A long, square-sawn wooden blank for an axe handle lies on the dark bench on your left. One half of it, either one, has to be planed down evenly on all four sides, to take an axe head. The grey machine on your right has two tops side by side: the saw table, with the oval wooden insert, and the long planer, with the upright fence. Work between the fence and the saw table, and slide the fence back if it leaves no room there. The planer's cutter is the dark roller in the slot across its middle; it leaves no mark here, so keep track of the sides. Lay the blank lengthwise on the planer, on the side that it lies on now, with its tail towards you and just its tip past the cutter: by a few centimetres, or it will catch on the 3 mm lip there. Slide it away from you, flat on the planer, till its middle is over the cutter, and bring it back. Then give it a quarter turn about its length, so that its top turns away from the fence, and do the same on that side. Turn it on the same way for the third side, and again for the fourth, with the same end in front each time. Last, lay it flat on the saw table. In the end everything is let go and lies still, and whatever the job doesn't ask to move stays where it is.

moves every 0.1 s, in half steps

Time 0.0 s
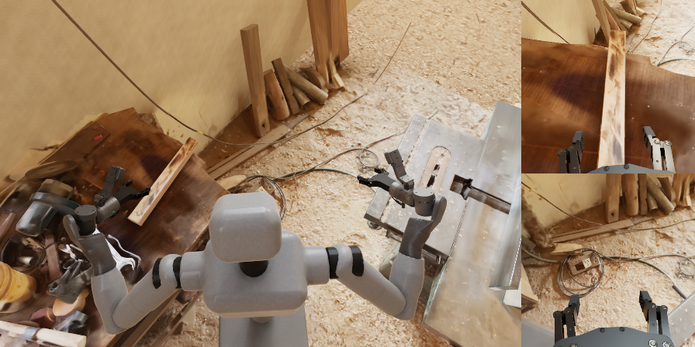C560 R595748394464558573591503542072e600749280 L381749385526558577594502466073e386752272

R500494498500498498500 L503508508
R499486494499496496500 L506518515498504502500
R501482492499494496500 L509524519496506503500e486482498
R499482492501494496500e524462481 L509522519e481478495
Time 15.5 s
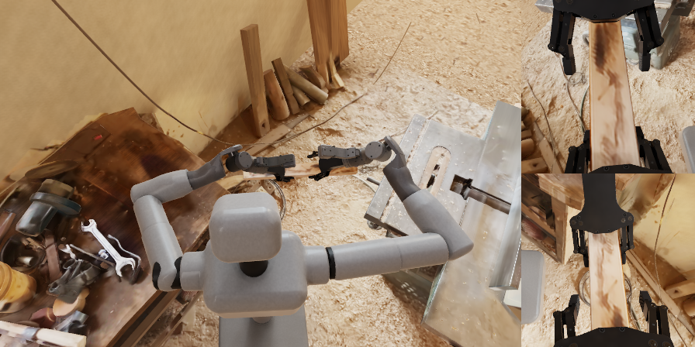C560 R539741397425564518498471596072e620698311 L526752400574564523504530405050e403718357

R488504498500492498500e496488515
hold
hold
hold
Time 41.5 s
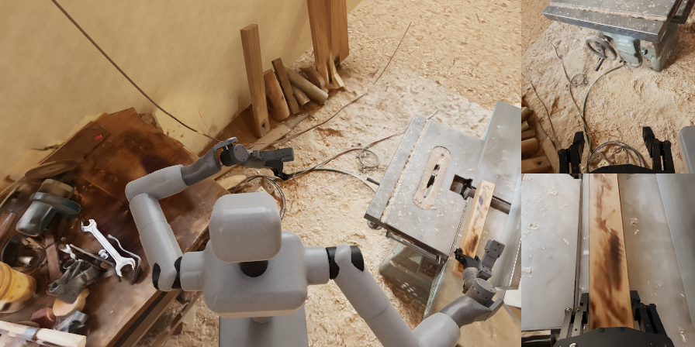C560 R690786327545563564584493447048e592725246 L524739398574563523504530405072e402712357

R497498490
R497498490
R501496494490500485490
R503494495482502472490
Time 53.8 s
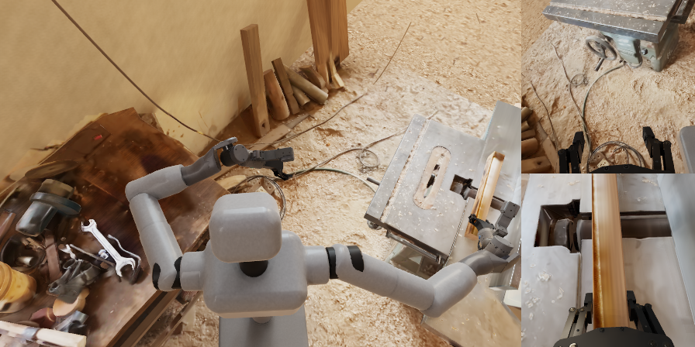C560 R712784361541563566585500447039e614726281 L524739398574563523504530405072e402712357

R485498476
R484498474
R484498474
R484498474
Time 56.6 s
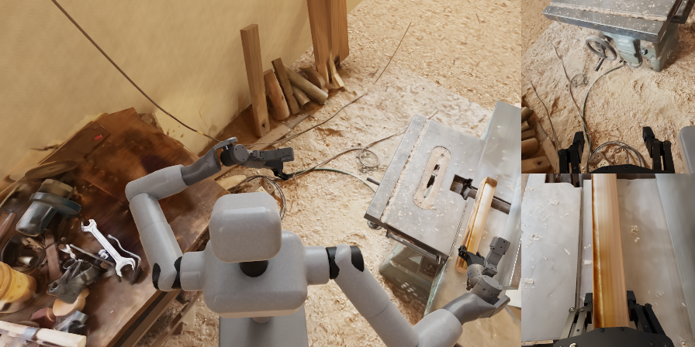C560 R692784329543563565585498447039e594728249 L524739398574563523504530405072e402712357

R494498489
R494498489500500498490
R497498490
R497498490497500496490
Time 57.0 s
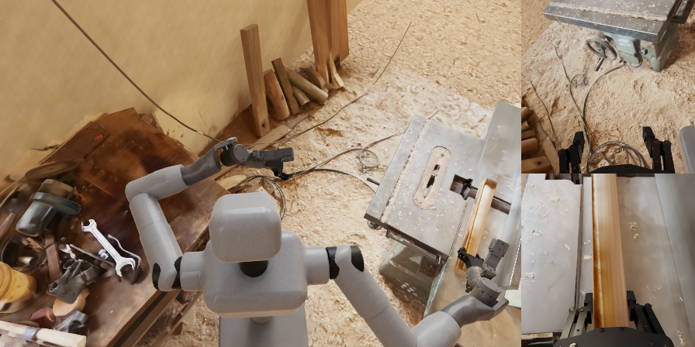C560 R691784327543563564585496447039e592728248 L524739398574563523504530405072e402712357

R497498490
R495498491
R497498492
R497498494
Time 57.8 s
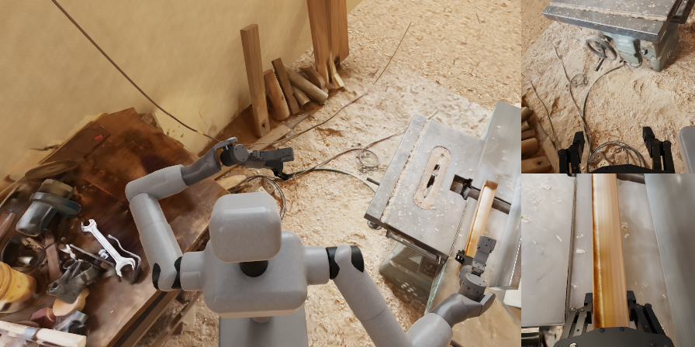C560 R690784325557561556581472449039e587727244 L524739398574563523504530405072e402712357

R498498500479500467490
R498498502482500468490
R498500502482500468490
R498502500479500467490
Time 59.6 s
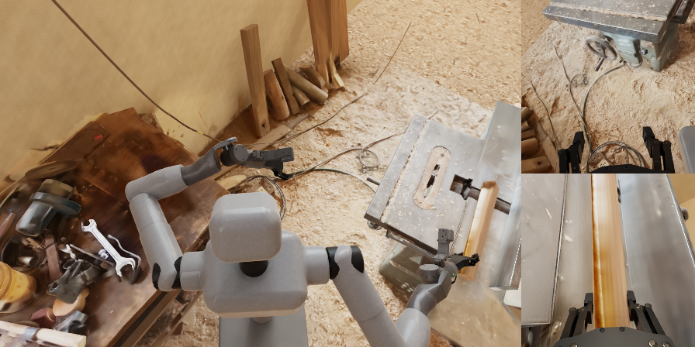C560 R691784325584538538551420467039e584730243 L524739398574563523504530405072e402712357

R498500502500500500517
R498500500500500500516
R504498497
R504496497
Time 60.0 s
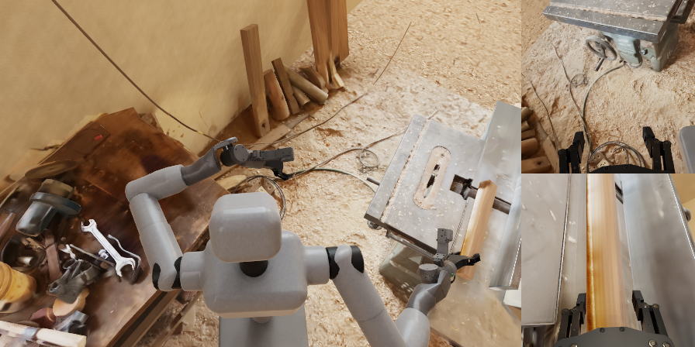C560 R690785325584538539551421467056e584730243 L524739398574563523504530405072e402712357

R504496497
R504496497
R494490503
R485484508
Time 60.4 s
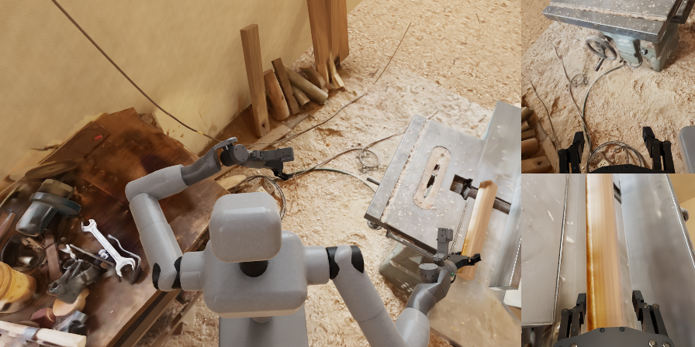C560 R690784326584538538551420467056e584730243 L524739398574563523504530405072e402712357

R478480513
R482484513
R487488508508500511500
R492494503513500522500
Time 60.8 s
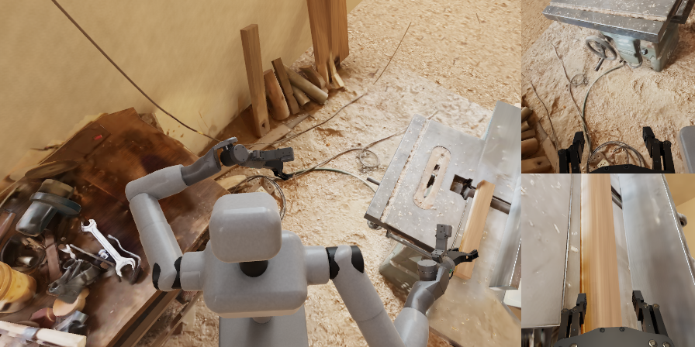C560 R687781328582541540555425464056e583729242 L524739398574563523504530405072e402712357

R499496496516500528500
R503500495518500530500
R509500491520500530500
R509502491520500530500
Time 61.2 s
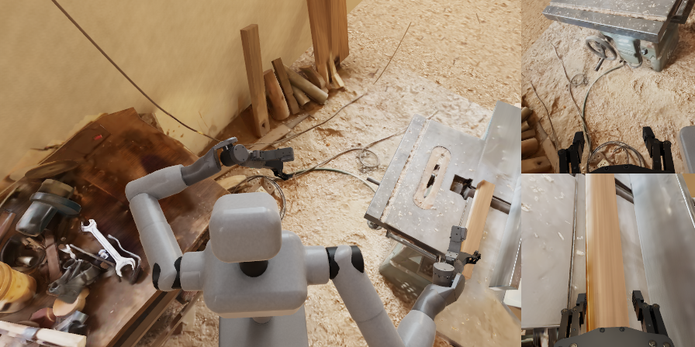C560 R687781328572552547570444455056e583728242 L524739398574563523504530405072e402712357

R507500491511500519500
R505500495511500519500
R504504497516498526500
R507502493510500517500
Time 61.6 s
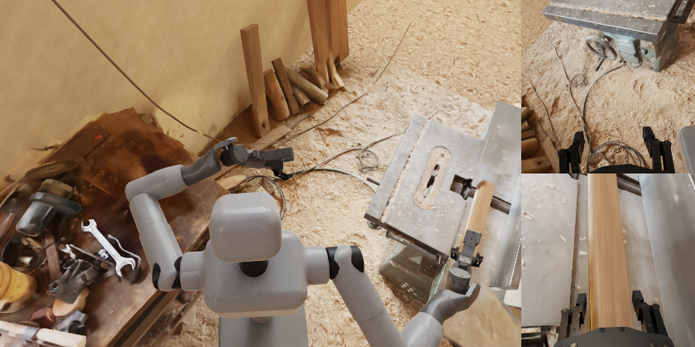C560 R688781327563557552577459451056e585727242 L524739398574563523504530405072e402712357

R507500495510500517500
R502502498516498528500
R505500495511500519500
R507502493511502519500
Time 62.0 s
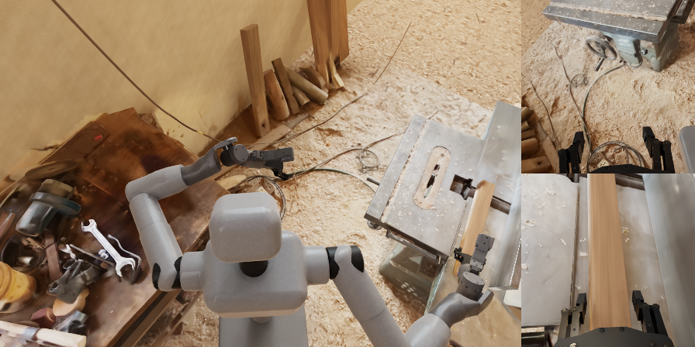C560 R689781326556560557581473449056e586727243 L524739398574563523504530405072e402712357

R502504498516500528500
R506500497511500519500
R508500497510500517500
R504504497518498526500
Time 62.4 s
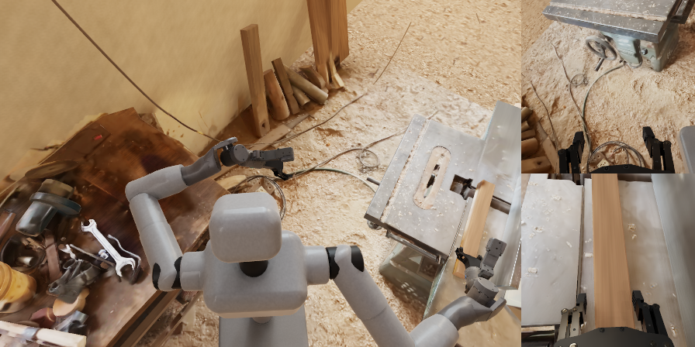C560 R689781326544563564585494447056e590726245 L524739398574563523504530405072e402712357

R505502495513500518500
R506502497503502506500
hold
hold
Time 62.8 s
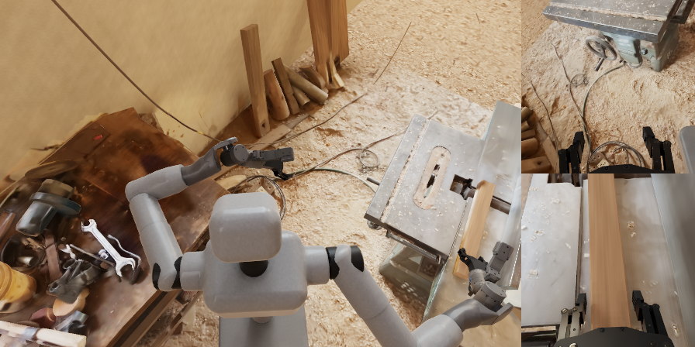C560 R690781325542563566585500447056e591726246 L524739398574563523504530405072e402712357

R496500503
R496500503
hold
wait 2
R498506500500498500516
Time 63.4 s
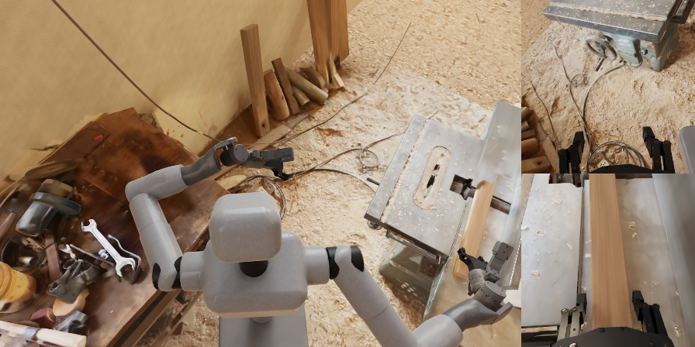C560 R690781326541563566585500447058e591726246 L524739398574563523504530405072e402712357

R500510500500498500516
R502512498500500500511
R502510500
R500510498
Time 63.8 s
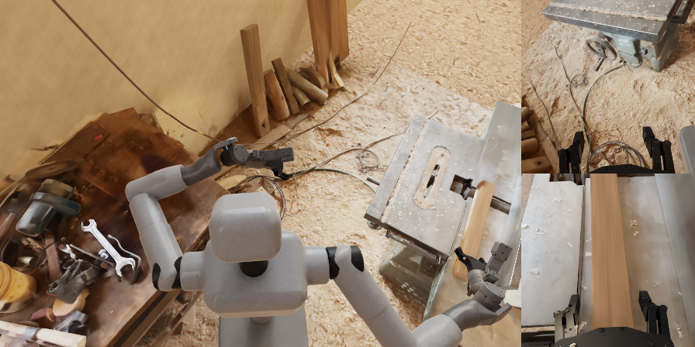C560 R690783326541562567585500447071e591727247 L524739398574563523504530405072e402712357

R502510498
R502510498500498500500
R502512498
R502510498
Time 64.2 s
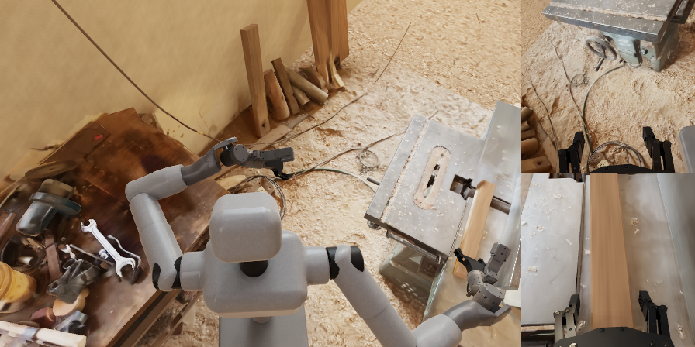C560 R690785325540562567585500448071e592727247 L524739398574563523504530405072e402712357

R500510500
R500510500
R502510500
R502508498
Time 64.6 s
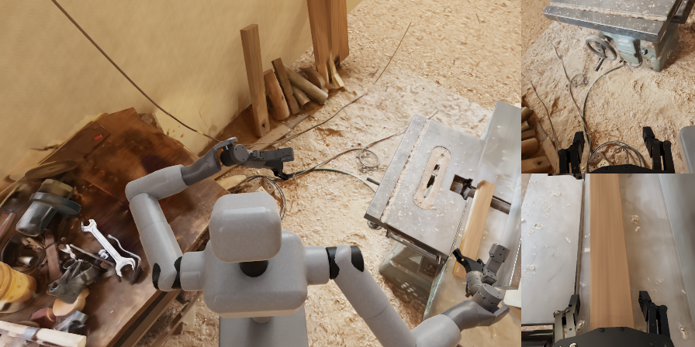C560 R690786325540562567586501448071e592728248 L524739398574563523504530405072e402712357

R502504500
hold
hold
hold
R500502500498498500460
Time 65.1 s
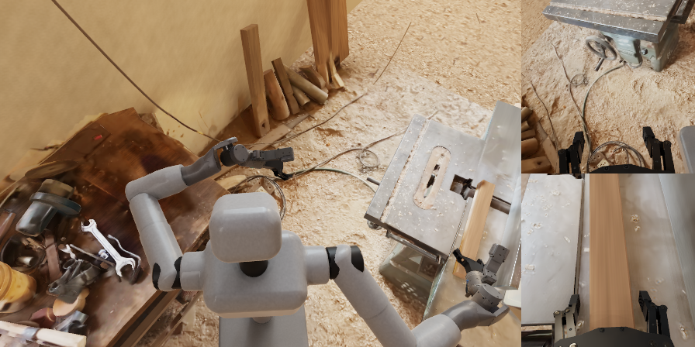C560 R690786325540562567586501448071e592728248 L524739398574563523504530405072e402712357

R500502500498498500460
R500502498500500500460
R500502498500500500460
R500502498500500500460
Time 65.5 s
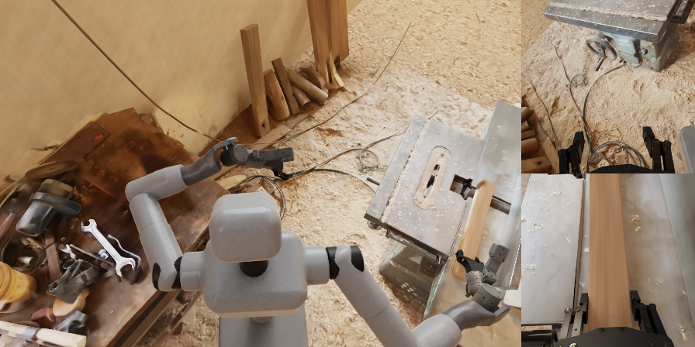C560 R690787326540563567586500449049e592728248 L524739398574563523504530405072e402712357

R500502498500500500460
R505502509
R513500518
R516500526
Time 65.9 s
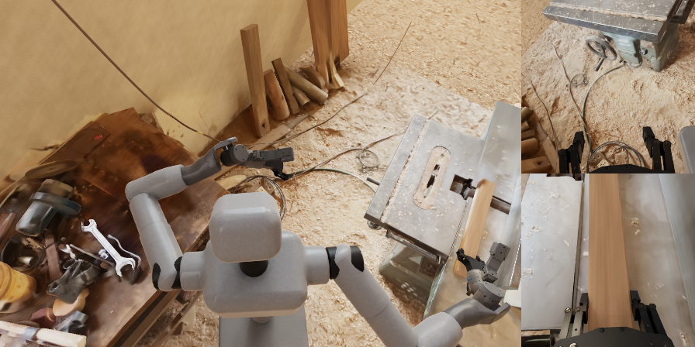C560 R691787327540562567586500449049e593728249 L524739398574563523504530405072e402712357

R516500530
R514500530
R514500530
R514500530
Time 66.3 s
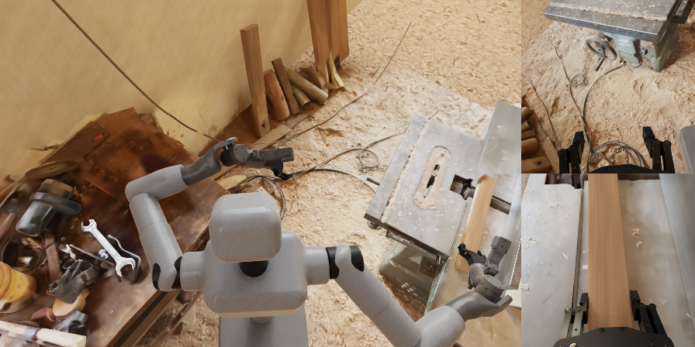C560 R695787332540563567586500449048e597728253 L524739398574563523504530405072e402712357

R511500521
R511500521
R513500524
R514500530
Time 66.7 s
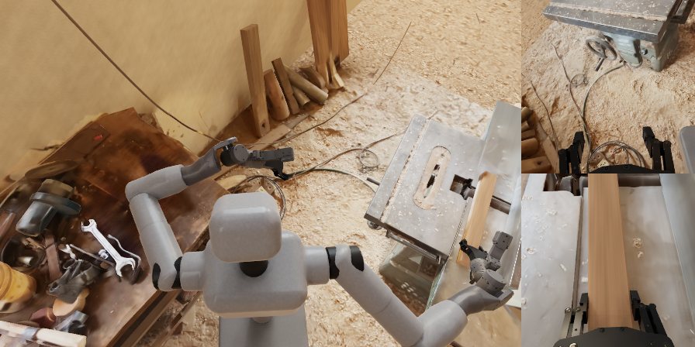C560 R697786336540563567586500449048e600729256 L524739398574563523504530405072e402712357

R514500530
R514500530
R514500528
R514500528500502500490
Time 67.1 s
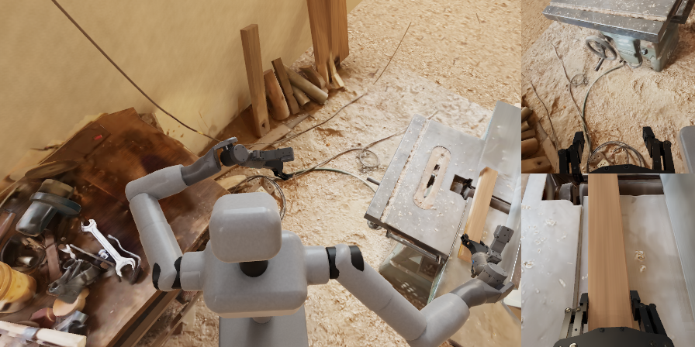C560 R700786342540563567586500448048e603729261 L524739398574563523504530405072e402712357

R511500521
R511500521
R513500524
R514500528
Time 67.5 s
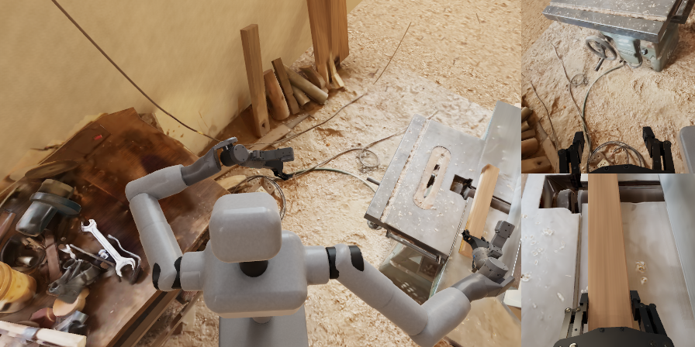C560 R703786346541563567585500448048e606729265 L524739398574563523504530405072e402712357

R514500528
R516500528
R516500530
R514500528
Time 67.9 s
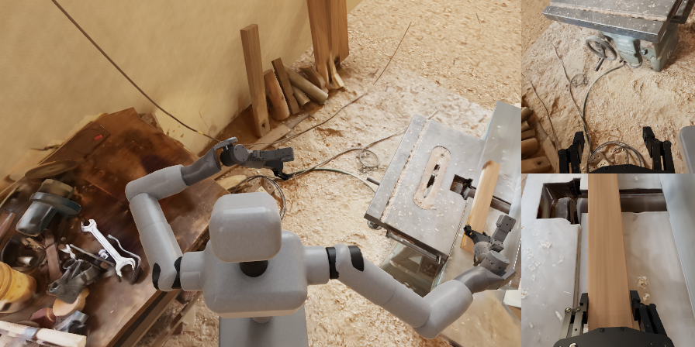C560 R706786351541563566585500448048e609729270 L524739398574563523504530405072e402712357

R509500521
R509500521
R511500525
R514500528
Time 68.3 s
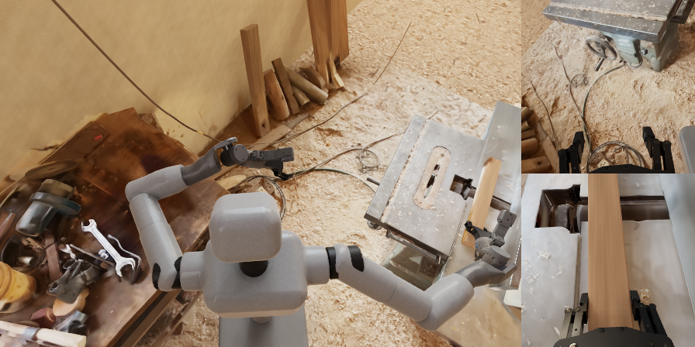C560 R709786355541563566585500448048e611728275 L524739398574563523504530405072e402712357

R514500528
R514500528
R514500528500502502490
R516500528
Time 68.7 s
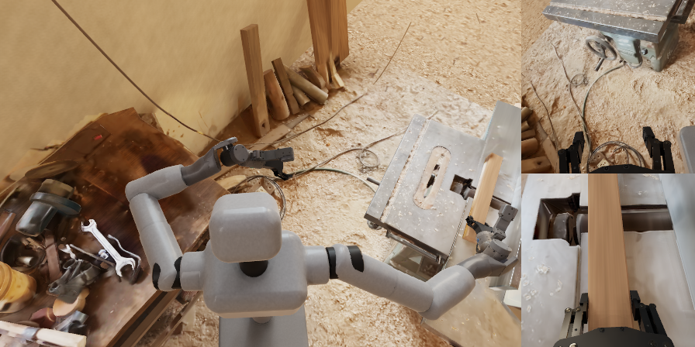C560 R712786360541563566585500447048e614727281 L524739398574563523504530405072e402712357

R511500519
R503500508
hold
R493500493
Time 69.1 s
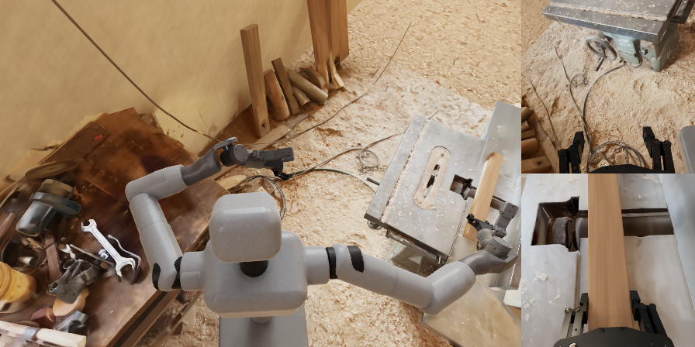C560 R713786361541563566585500447048e614727283 L524739398574563523504530405072e402712357

R485500482
R482500474
R484500472
R484500472
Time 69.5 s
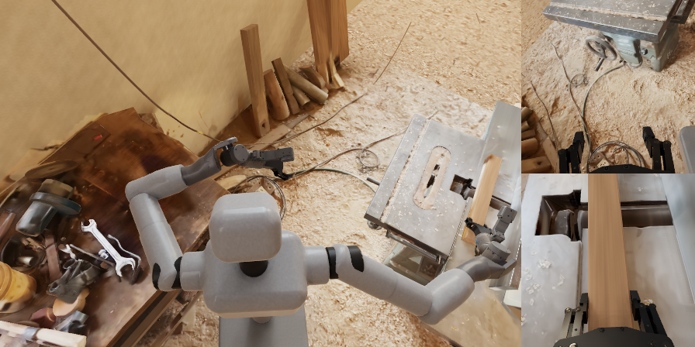C560 R710786358541563566585501447048e612728278 L524739398574563523504530405072e402712357

R484500472
R484498472
R486498474
R486500474
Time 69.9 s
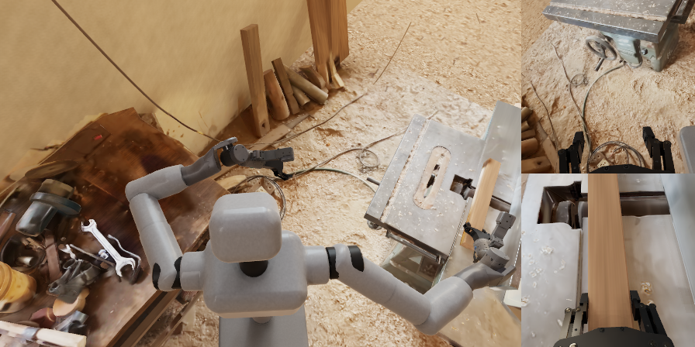C560 R706786352541563566585501447048e609729271 L524739398574563523504530405072e402712357

R486498474
R484498472
R484498472
R486498472
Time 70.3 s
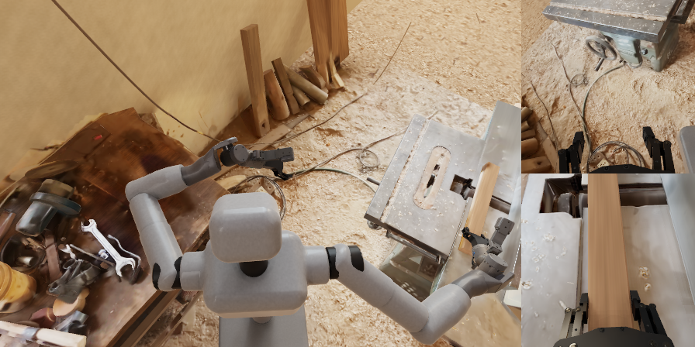C560 R703786347541563566585501447048e606729266 L524739398574563523504530405072e402712357

R486498472
R484498472
R485498476
R487498476
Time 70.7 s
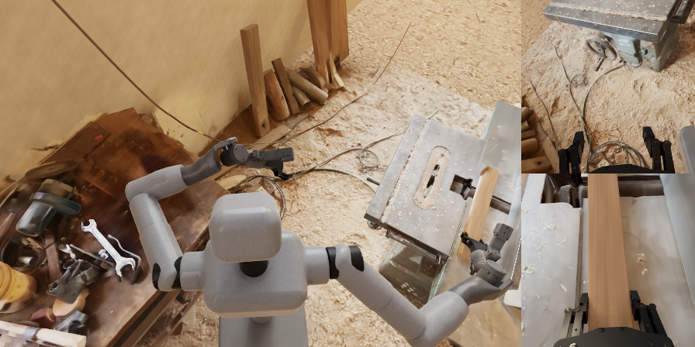C560 R700786342541563566585501447048e603729261 L524739398574563523504530405072e402712357

R484498474
R484498472
R484498472
R484498474
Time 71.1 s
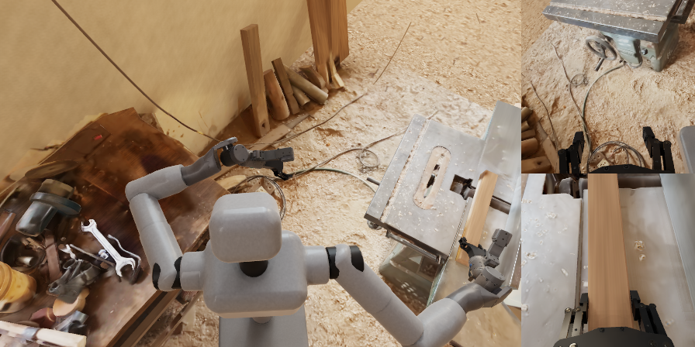C560 R697787337541563566585501447048e600729256 L524739398574563523504530405072e402712357

R484498474
R487498476
R487498476
R492498483
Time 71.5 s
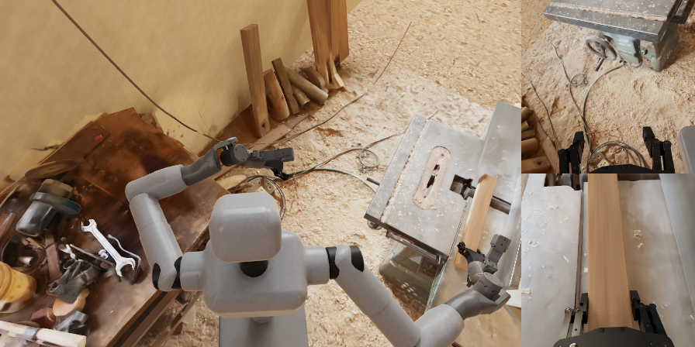C560 R694787333541563566585501447048e597729253 L524739398574563523504530405072e402712357

R492498485500500498490
R492498483
R492498483497500496490
R494498485
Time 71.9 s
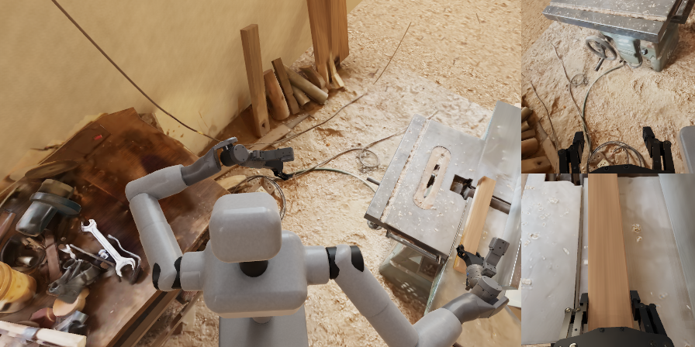C560 R692787330542563566585499447048e595729251 L524739398574563523504530405072e402712357

R494498485
R494498485498500498490
R494498487
R495498491499500496490
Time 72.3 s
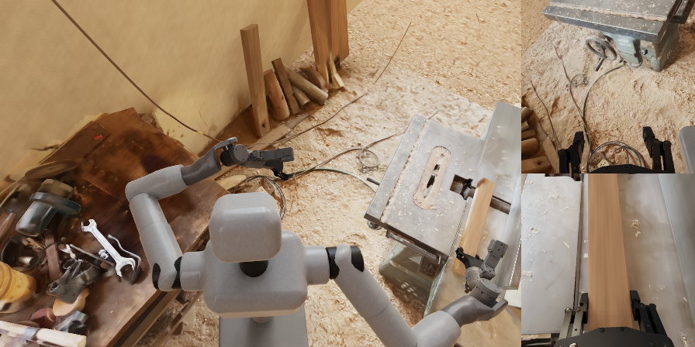C560 R691786328542563565585497448048e593728249 L524739398574563523504530405072e402712357

R497498490
R497498490
R497498490498502498490
R497498490
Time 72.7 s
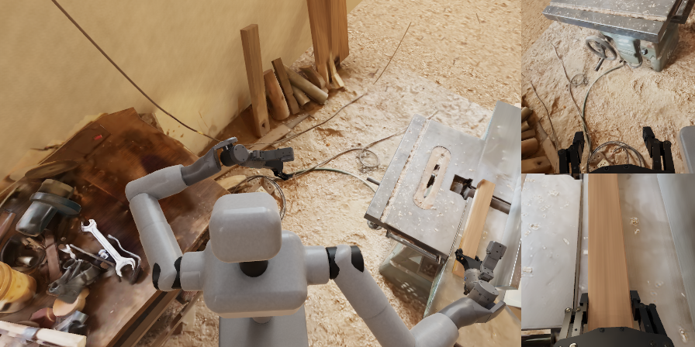C560 R690786326543563565585496447048e591728247 L524739398574563523504530405072e402712357

R497498492
R501496492490500485490
R503492494482500472490
R501492496479500467490
